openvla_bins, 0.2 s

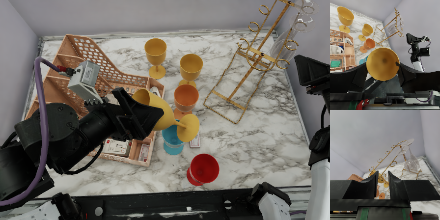R 346 -121 515, -16 -96 24, 83 1 56, 28. L -47 1 458, 61 -56 56, 68 0 -74, 84. Camera 797, -1 -40 -92

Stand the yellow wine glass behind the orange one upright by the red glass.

145 122 141 134 146 120 84 132 146 131 131 117 144 125
